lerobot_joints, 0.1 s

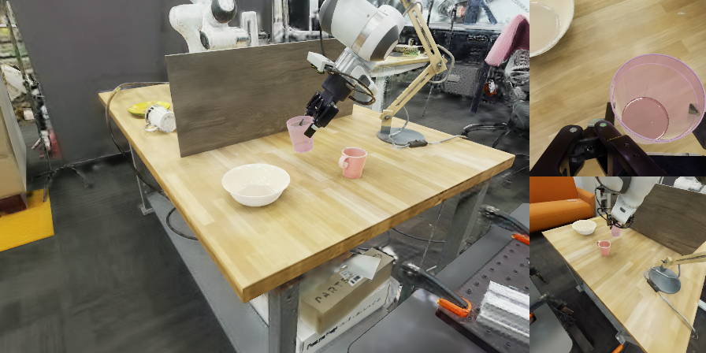R joints -16 34 6 -111 58 143 58, 653 -32 98, 30 52 -80, 87 -49 1, 68. Camera 13 547 421, 72 -50 -48, -58 -82 -2
{"j1.pos": -16.1, "j2.pos": 34.4, "j3.pos": 6.1, "j4.pos": -110.9, "j5.pos": 57.5, "j6.pos": 142.5, "j7.pos": 58.4, "grip.pos": 78}

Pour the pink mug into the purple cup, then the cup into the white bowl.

{"j1.pos": -21.2, "j2.pos": 38.3, "j3.pos": 8.5, "j4.pos": -108.8, "j5.pos": 63.8, "j6.pos": 140.9, "j7.pos": 51.9, "grip.pos": 33}
